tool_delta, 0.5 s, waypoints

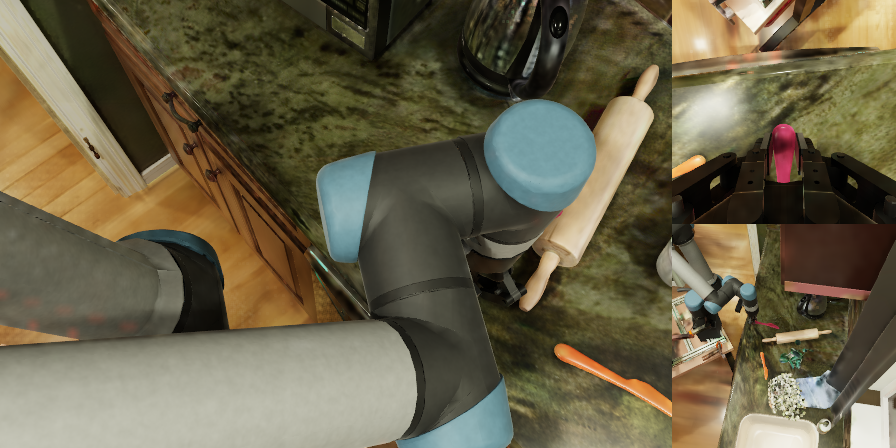R 143 671 200, 0 100 0, -56 0 83, 20. Camera 798, 0 94 35, 100 0 0

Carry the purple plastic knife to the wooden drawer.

R620661427500500382480
